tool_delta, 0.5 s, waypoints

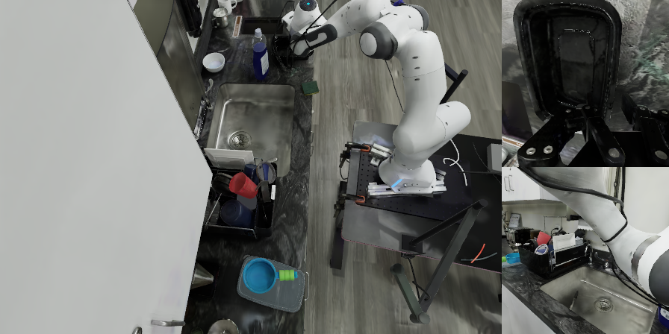R 97 1098 1219, -15 94 32, -11 30 -95, 41. Camera 1324, -9 88 46, 100 10 0

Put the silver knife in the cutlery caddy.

R500576428492505490499
